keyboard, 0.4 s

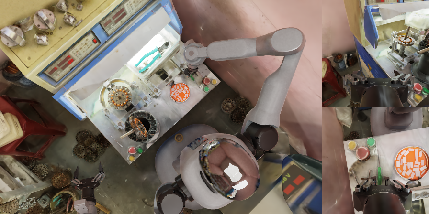R 151 1329 348, 3 100 -6, -83 -1 -55, 23. L -333 1177 -103, -17 58 79, 98 0 21, 101. Camera 1344, -1 99 13, 100 1 0

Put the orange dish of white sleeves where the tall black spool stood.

R> r41 s8 k1 e6 x5
